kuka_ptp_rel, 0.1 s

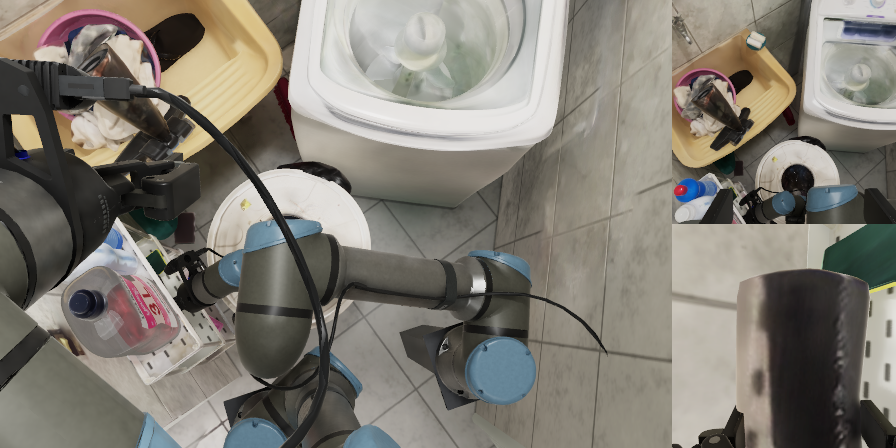R joints -23 -155 -105 38 112 59, 312 414 667, -4 78 -63, 26 -60 -76, 75. L joints -64 -78 -41 -130 71 42, 358 151 1530, 46 -16 -87, -34 -94 0, 87. Camera 184 20 1970, 15 -5 -99, -31 -95 0

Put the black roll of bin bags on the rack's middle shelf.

R: PTP_REL {A1 0.12, A2 0.79, A3 0.13, A4 -3.51, A5 0.03, A6 -0.57}
R: GRIP(35.2)
L: GRIP(87.0)
